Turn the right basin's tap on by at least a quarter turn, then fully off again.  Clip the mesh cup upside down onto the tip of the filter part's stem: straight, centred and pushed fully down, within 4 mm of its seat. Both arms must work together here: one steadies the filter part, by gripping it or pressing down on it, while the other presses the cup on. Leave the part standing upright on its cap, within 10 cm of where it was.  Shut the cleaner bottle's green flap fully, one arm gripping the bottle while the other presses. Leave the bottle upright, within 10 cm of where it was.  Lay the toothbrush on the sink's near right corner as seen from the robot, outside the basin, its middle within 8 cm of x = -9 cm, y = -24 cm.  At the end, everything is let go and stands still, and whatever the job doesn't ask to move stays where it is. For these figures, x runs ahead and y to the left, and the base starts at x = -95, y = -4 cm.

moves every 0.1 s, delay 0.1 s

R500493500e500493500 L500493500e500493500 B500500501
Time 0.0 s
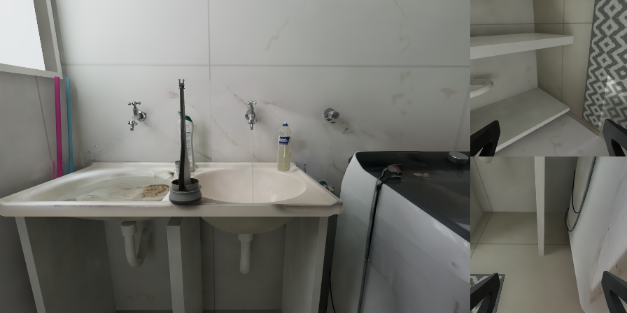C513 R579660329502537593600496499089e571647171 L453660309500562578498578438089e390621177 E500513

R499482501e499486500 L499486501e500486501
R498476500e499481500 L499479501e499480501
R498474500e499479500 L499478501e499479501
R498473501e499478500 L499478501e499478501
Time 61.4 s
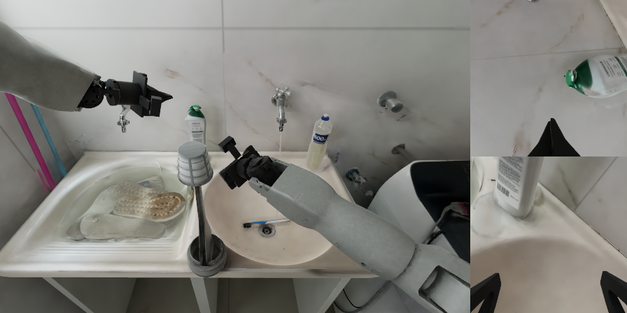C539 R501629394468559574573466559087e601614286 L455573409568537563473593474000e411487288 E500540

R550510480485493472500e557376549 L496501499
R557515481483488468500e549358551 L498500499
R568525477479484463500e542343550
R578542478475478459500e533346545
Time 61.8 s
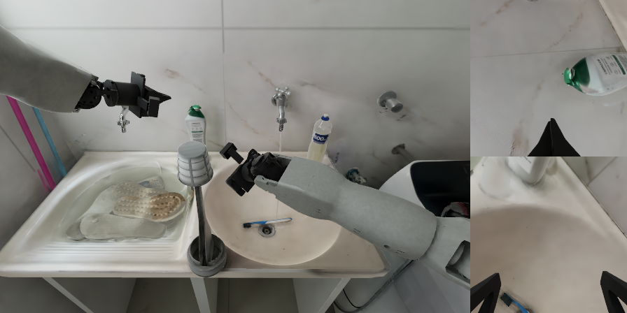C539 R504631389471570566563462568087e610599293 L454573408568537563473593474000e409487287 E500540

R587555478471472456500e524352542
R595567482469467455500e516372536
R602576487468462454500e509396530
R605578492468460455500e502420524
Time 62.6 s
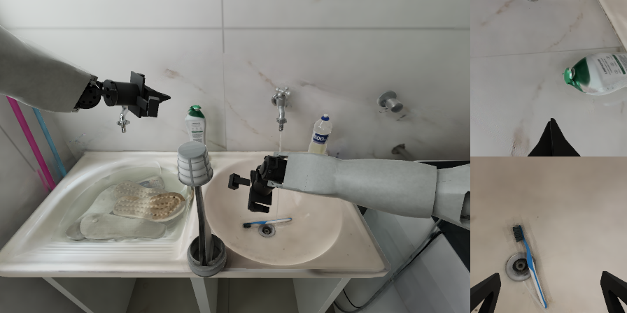C539 R518655380482594529510473596087e613573304 L454573408568537563473593474000e409487287 E500540

R550532498484481479500e487501506
R532518501491489487500 Le495504499
R510507503498498496500 Le495504499
R498502499
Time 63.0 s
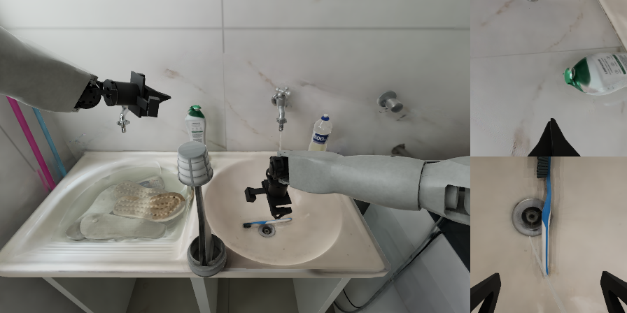C539 R534665380499599510486490598087e609571306 L454573408568537563473593474000e408488287 E500540

R497502498 L500502500
R498502498 L501502500
R499502499
R499502499 L500502500
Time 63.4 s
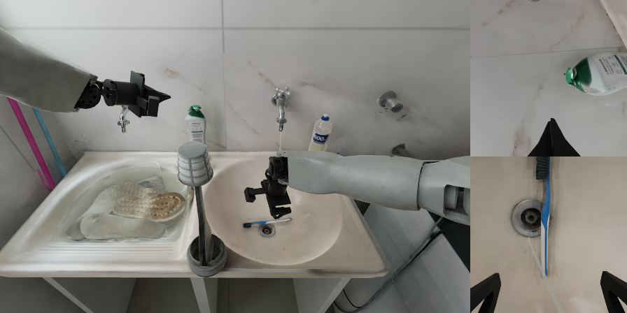C539 R534665380499599510486489598087e609571306 L454572408568537563474593474000e408488287 E500540

L500502500
L500502500
L500502500
L499502500
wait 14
R499516500500499500460
R497531500500499500460
R496533498500498500465e493534493
R497537494499498500486e493541489
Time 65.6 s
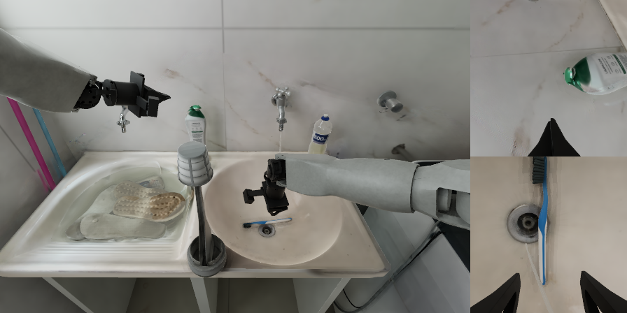C539 R533670381499599511485489598046e607575306 L454573408568537563473593474000e408488287 E500540

R497538494
R501538495
R501524496e494526491
R499516499e495527490
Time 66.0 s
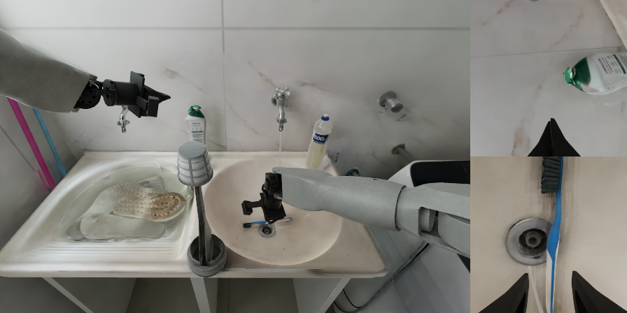C539 R532682380499600510485490598037e604586303 L453573408568537563473593474000e408488287 E500540

R498517500
R501522496
R501519497
R500513499e495521491
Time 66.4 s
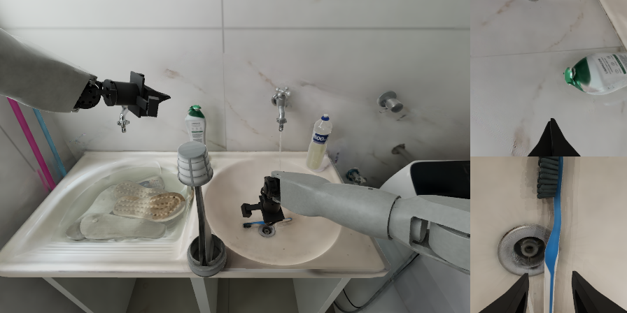C539 R531687380498600509485490598037e602593301 L453573408568537563473593474000e408488287 E500540

R500511501501498499500e495522490
R500515496
R501518493
R500513497
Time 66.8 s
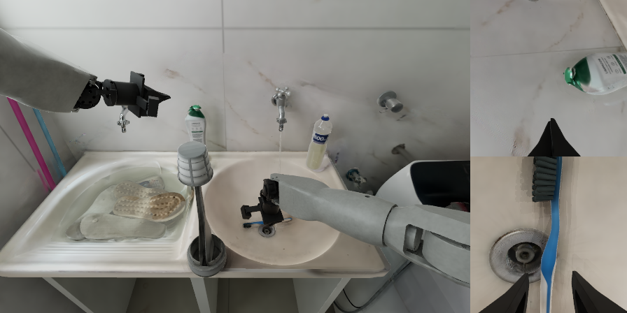C539 R531690381498599511484489598037e600598299 L453573408568537563473593474000e408488287 E500540

R500507500
R500504500e498507497
R500503500e499506497
R500504499
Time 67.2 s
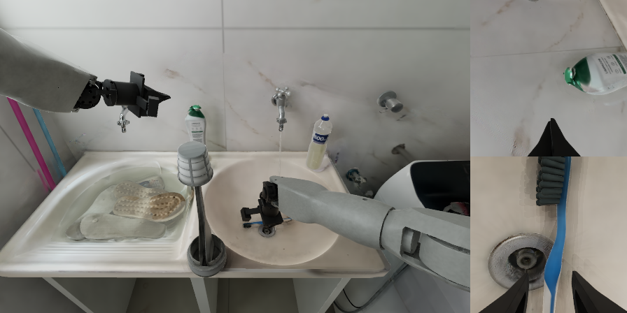C539 R531691381499599511484489598037e599599298 L453573408568537563473593474000e408488287 E500540

R501505498
R501504498
R500503499
R500502500
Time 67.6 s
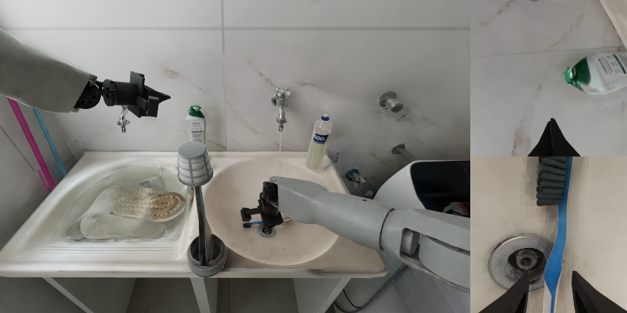C539 R531692380499599511483489598037e599600298 L453573408568537563473593474000e408488287 E500540

R500502500
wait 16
R501500501500501500463
R502499502500501500463
R501500501499500500478
R501500501499500500490
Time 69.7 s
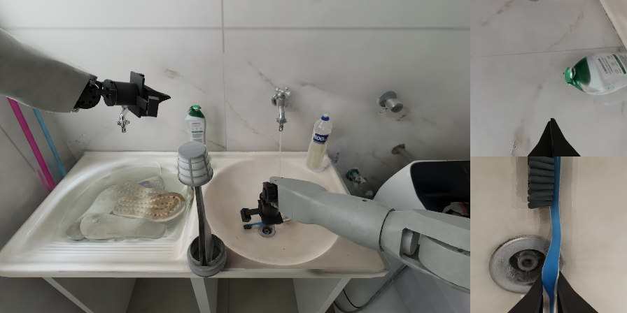C539 R531692380499599510483490598011e599600298 L453573408568537563473593474000e408488287 E500540

R501500502500500500490
R501500501500500500490
R500496500
R499492499
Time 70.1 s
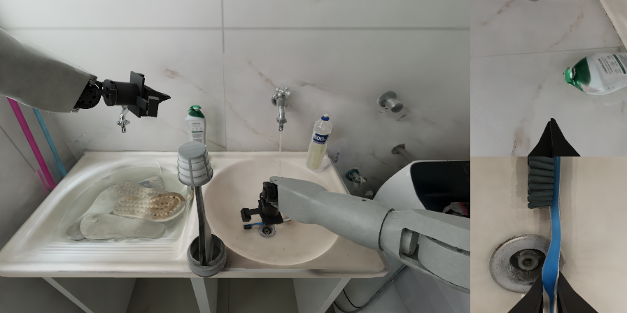C539 R531692380499600510483490598011e599600298 L453573408568537563473593474000e408488287 E500540

R500478501
R500465502e514490501
R504449504e520484503
R507442506502500500490
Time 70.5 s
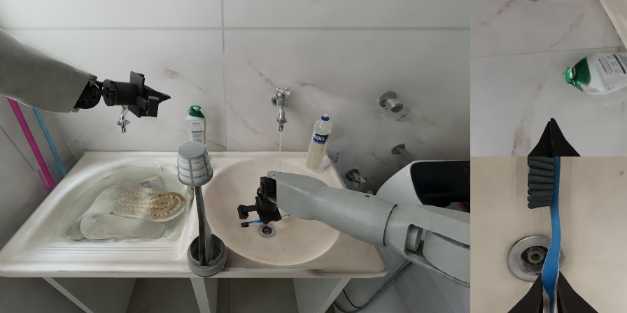C539 R528682378498600508482492598011e602597299 L453573408568537563473593474000e408488287 E500540

R514440500501496500490
R517439496501492500490
R527442488500486499490
R535446484500482499490
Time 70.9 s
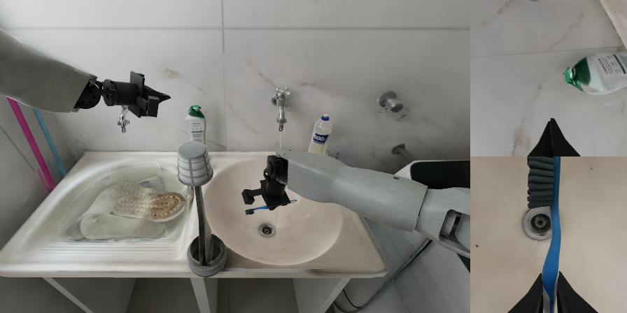C539 R532659376497600508473492596011e613586299 L454573408568537563473593474000e408488287 E500540

R543452478500480499490
R546456475500478499490
R550464470499477498490
R552469468499477498490e548484466
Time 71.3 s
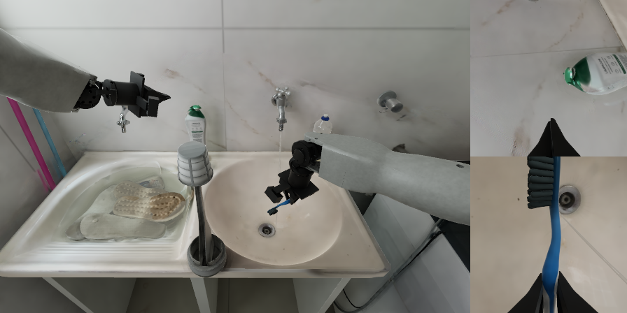C539 R546641366496600505445493583011e630574293 L454573408568537563473593474000e408488287 E500540

R553483467500480499490e546490461
R553495464499481499490
R555509460498483498490
R554514462499484499490
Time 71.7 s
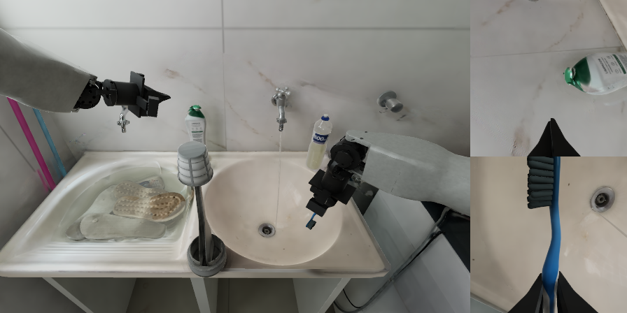C539 R565634353496600503423496564011e646569279 L454573408568537563473593474000e408488287 E500540

R544517470500488499490
R535520475499492499490
R520521485499495500490
R507520492e503513490
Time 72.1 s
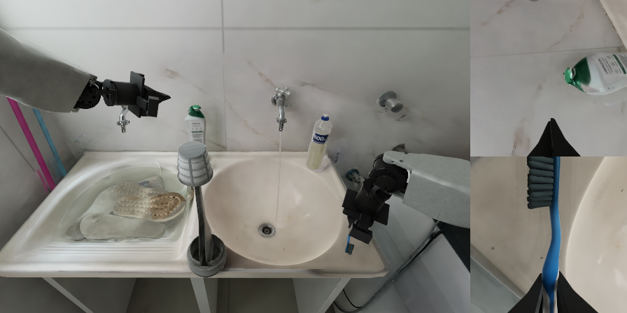C539 R582640342498600502414497551011e657568264 L454573408568537563473593474000e408488287 E500540

R501518497e499515496
R500518496
R499515496
R499509499
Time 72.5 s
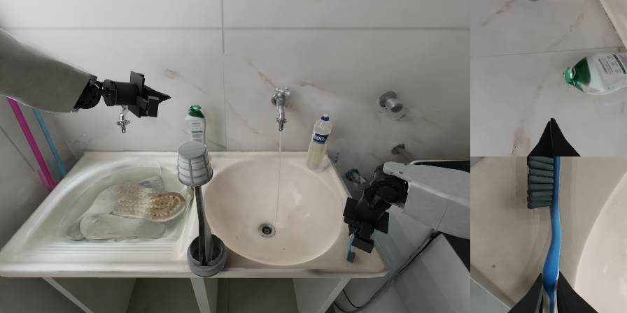C539 R582646340497600501413497550011e658571262 L454573408568537563473593474000e408488287 E500540

R500505501
R500502501
hold
R500502499
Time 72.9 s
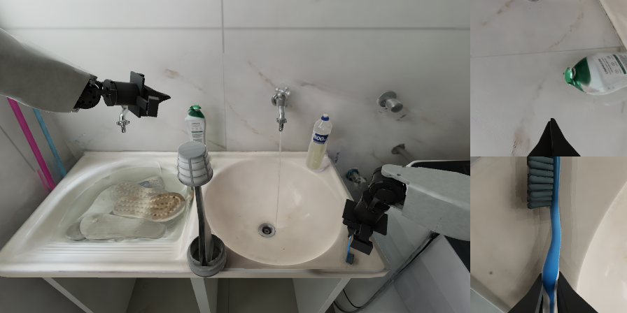C539 R582647340497600501413497550011e657571262 L454573408568537563473593474000e408488287 E500540

R500502499
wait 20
R500502500500500500524
R500501500500500500524
R500501500500500499520
hold
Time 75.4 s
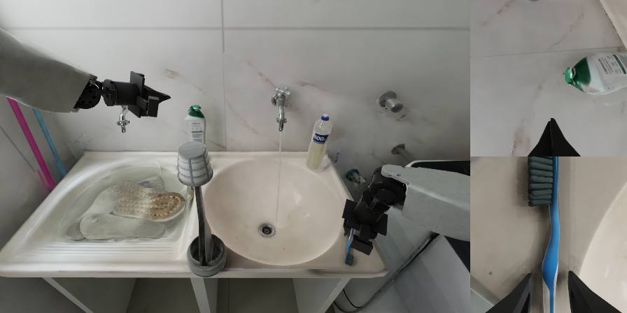C539 R582647340497600501413497550032e657571262 L454573408568537563473593474000e408488287 E500540

hold
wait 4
R500487500
R501472500
R500461501
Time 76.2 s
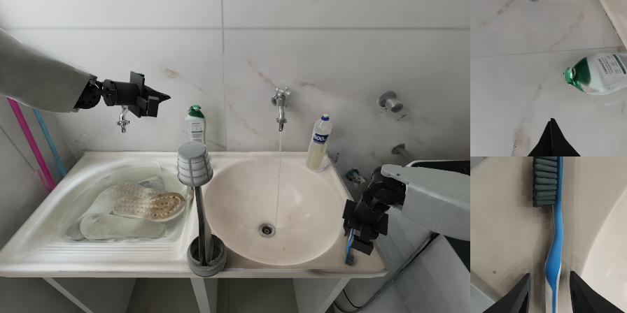C539 R582645340499600500413499549034e657571263 L454573408568537563473593474000e408488287 E500540

R500457503
R504460501
R503463500
R501477501
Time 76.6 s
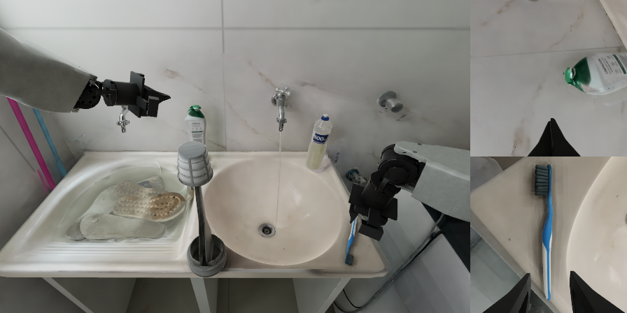C539 R582630340498600501413498549034e659566262 L454573408568537563473593474000e408488287 E500540

R501491502
hold
R501503498
R500502498
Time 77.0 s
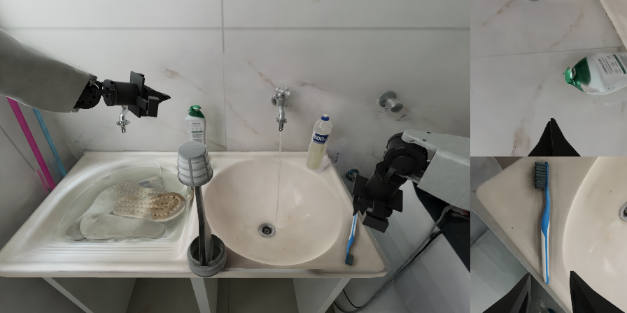C539 R582624341498600502413497549034e659564262 L454573408568537563473593474000e408488287 E500540

R500502499
R501502499
R500502499
R500502499
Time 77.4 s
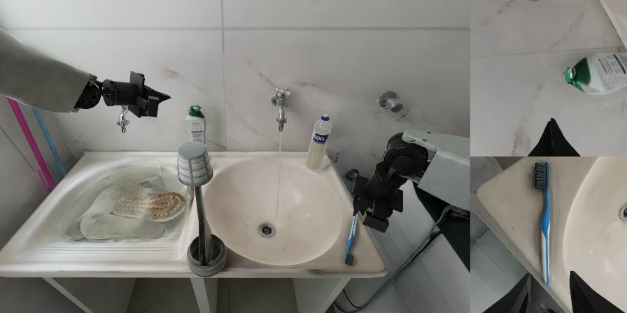C539 R582624341498600502413497549034e659564262 L454573408568537563473593474000e408488287 E500540

R500502500
R500502500
R500502500
hold
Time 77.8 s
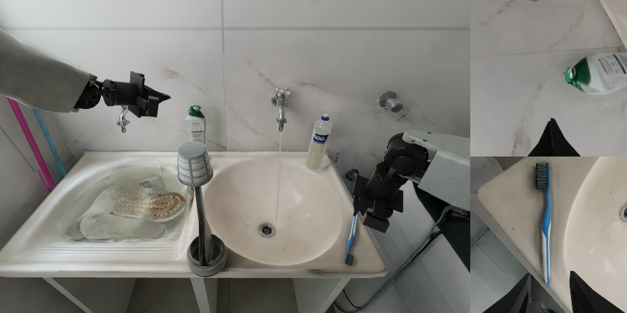C539 R582625341498600502413497549034e659564262 L454573408568537563473593474000e408488287 E500540

hold
hold
hold
hold
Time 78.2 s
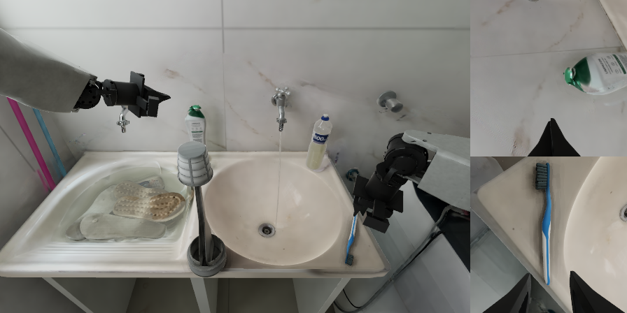C539 R582625341498600502413497549034e659564262 L454573408568537563473593474000e408488287 E500540

hold
hold
hold
hold
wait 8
done
